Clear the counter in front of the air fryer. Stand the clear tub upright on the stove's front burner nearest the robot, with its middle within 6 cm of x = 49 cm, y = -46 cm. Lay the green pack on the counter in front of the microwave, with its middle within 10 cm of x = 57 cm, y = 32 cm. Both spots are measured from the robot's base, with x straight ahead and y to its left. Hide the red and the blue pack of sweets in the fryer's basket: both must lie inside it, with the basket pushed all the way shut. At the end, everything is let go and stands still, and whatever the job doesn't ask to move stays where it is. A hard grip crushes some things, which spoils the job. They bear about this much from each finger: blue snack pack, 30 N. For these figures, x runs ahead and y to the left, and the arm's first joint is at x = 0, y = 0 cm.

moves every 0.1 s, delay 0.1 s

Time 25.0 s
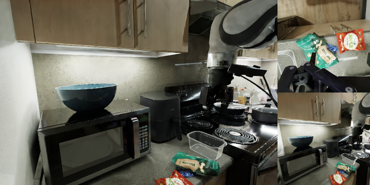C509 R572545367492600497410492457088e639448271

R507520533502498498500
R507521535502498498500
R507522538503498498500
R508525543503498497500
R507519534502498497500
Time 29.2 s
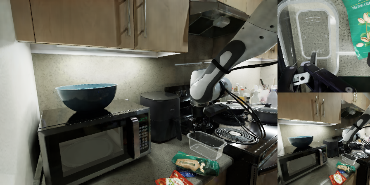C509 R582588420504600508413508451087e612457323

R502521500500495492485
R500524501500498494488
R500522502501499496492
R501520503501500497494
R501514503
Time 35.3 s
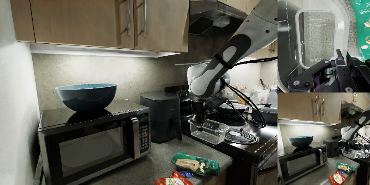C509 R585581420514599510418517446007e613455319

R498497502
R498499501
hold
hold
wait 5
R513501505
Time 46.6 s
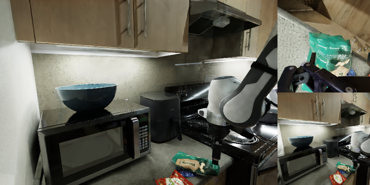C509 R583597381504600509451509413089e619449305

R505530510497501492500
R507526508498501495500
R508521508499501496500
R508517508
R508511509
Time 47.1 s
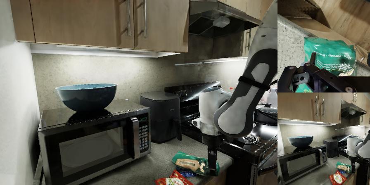C509 R582608381511599504451509413089e614454316

R508509508
R507509508
R507510508
R508511507
R508512506
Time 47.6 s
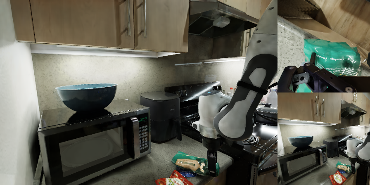C509 R583611382511599504451509414089e613455320

R507510505
R507508504
R506507503
R506506503
R506506502
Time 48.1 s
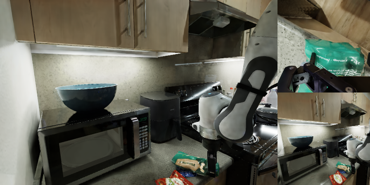C509 R583612383511599504450509414089e612456321

R506505502
R506505502
R504504501
R502503500
hold
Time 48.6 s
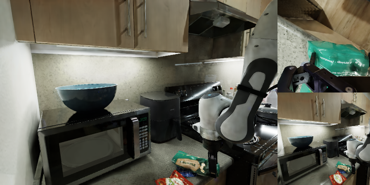C509 R585613384512599505451510413089e612457322

hold
hold
hold
hold
R500498500500499500460
R500498500500499500460
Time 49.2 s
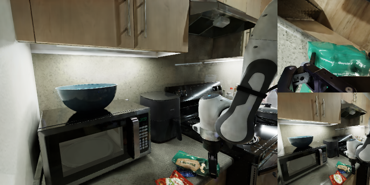C509 R585614384513599505451510414087e612457323

R500499500500499500460
R500499499500499500460
R500499499500500500460
R500499499500500500460
R501490498
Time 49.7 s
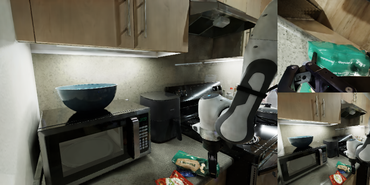C509 R584614384513599505451510413084e612457322

R502482497
R503470496
R504460494
R505453492500500500460
R505449492500500501460
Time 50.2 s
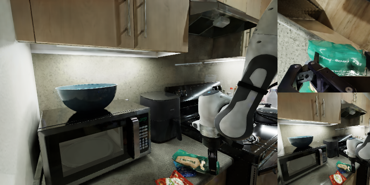C509 R584609384513599505451511413077e613455319

R506459492500500501460
R506471493499500501460
R505482493499500500460
R504489494
R503492495
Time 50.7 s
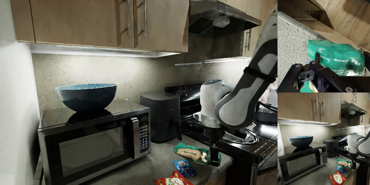C509 R585600383513599506452512413076e617451310

R503492496
R503492498
R503493499
R502495500
R501498500
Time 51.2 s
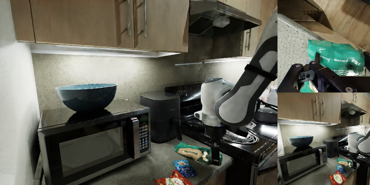C509 R586598382513599505452511413076e618450308

hold
hold
R499502500
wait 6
R489500493
R478499486
R467499478
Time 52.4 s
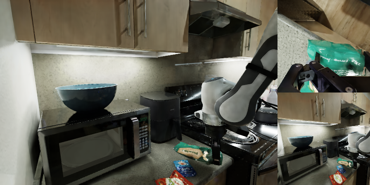C509 R585597381512599505452511413076e618450307

R461498472
R459497469
R460497469
R466496474502502499490
R467495475502502499490
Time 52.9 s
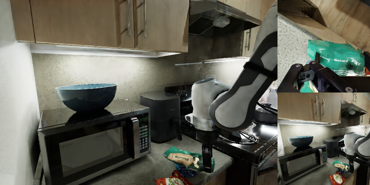C509 R570598371512599505453510412076e615450305

R466495476502502499490
R468495478502502499490
R465495478502502499490
R463496477502502499490
R465497479502502499490
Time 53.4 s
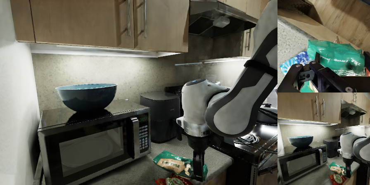C509 R558597361512599506453511413076e612450303

R464498478
R462500477
R464501479502502499490
R462501478
R461501477502501498490
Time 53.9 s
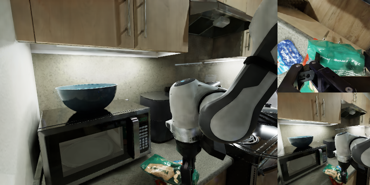C509 R545596352512599507452512413076e609450302

R464501480502501498490
R462502480502501498490
R461502480503501498490
R464502482503501498490
R461504483503501498490
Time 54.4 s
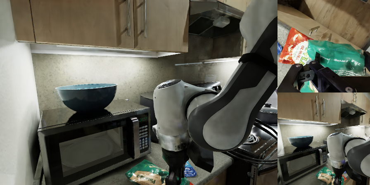C509 R532596342512599508452512413076e604452303

R459505483503501498490
R461506486503501498490
R458510490503501498490
R455513493503501498490
R465512499503501498490
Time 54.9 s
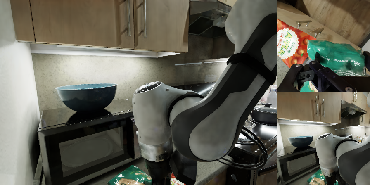C509 R518597334512599509452514413076e597455305

R464516504
R462519509
R470516510
R469519512502501499490
R471520513503501499490
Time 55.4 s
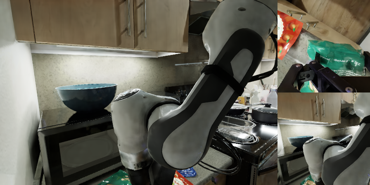C509 R506601333513599508452513413076e589461310

R472519514503501498490
R479516512504501498490
R484516510504501498490
R488516510504501498490
R490516510504501498490
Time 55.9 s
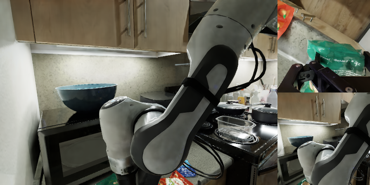C509 R499606335512599507452512413076e583467314

R492514509504501498490
R494513509504501499490
R495513508504501499490
R496513508505500499490
R496514508505500499490
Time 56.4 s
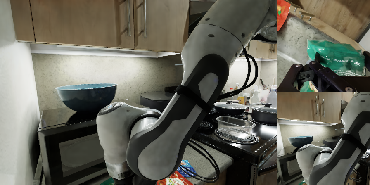C509 R497609335513599507452512413076e580470316

R495513507505500499490
R495511507504501500490
R495508507504501500490
R496506507504500500490
R496506507504500500490
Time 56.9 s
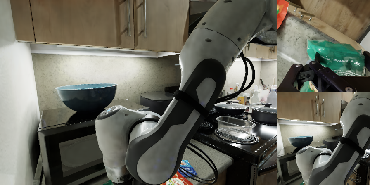C509 R497611336514599507452513413076e579471316

R496506507504500500490
R497506505503500500490
R498505503
R499505501
R500504501
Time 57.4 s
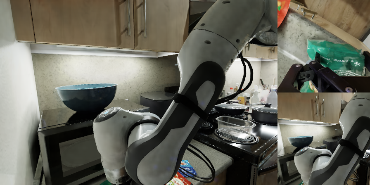C509 R496612337514598511452516414076e578472315

R500504500
R501504500
R501504500
R501503500
R501503500
R501503499
R501503499
R501503499
R501503499
R501503499
R501503499500500500514
R501503499500500500513
R501503499500500500513
